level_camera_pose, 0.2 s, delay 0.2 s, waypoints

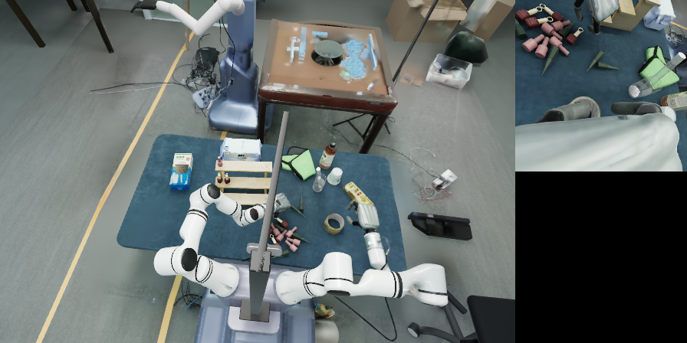R 423 1098 486, -51 75 42, 16 -40 90, 25, tips -3 100 121, -12 126 142, -19 82 91, -37 86 78, -52 84 64. L 131 1269 556, -10 99 -7, 64 12 76, 23, tips -30 94 116, -26 114 153, -7 83 92, 3 93 75, 22 92 73. Camera 1327, 2 84 54, 100 -2 0
R606774371449575542516460590025t500500500i500500500m500500500r500500500l500500500 L533817389490599493564512576023t500500500i500500500m500500500r500500500l500500500

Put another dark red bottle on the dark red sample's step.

R606775371450575542515460590031t500500499i500499500 L535821387492599490564513576028t500500499i500499500
